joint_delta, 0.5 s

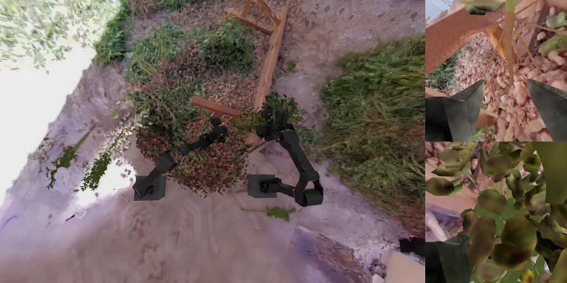R joints 5 84 59 -28 1 -103, 384 -329 255, 60 4 -80, 76 30 58, 55. L joints -53 140 86 23 -15 39, 407 -100 118, 71 -50 -50, -69 -33 -65, 52. Camera 88 32 1029, 21 -7 -97, -1 -100 7

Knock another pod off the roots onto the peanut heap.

R438488530460461447466 L480397369523482492534
